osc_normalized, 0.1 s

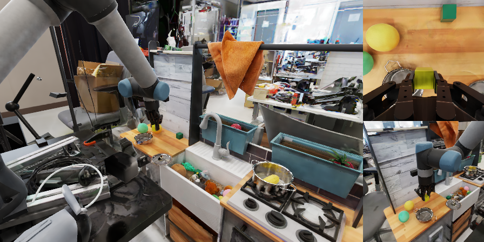R 623 273 97, 10 0 -100, 1 -100 0, 27. Camera 108 -489 504, 63 68 -38, 73 -68 0

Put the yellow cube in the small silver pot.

[-0.083, 0.052, -0.009, -0.002, 0.001, 0.104, 1.00]
